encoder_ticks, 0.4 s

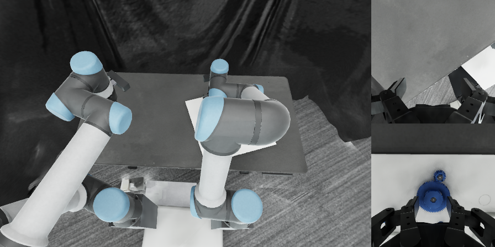R joints -186 -69 112 -133 -90 -22, 550 -171 45, -1 0 -100, 28 -96 0, 45. L joints -204 -117 115 -89 -89 17, 332 252 310, 1 1 -100, -65 -76 -1, 85. Camera -92 -42 1046, 46 2 -89, 1 -100 -2
-63,1265,3319,540,1021,1802,45,-272,718,3356,1040,1031,2237,85

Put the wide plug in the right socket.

-64,1259,3315,546,1021,1801,45,-272,718,3356,1040,1031,2237,85
